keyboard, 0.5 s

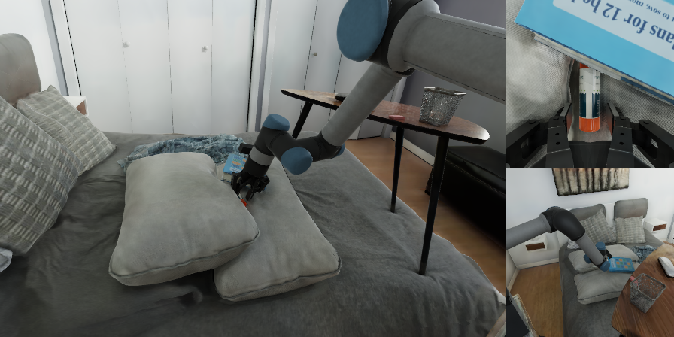R 2 542 902, -31 94 10, 89 26 37, 41. Camera 243, 3 44 90, 100 -7 0

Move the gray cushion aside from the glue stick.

> a1 f4 w1 x1
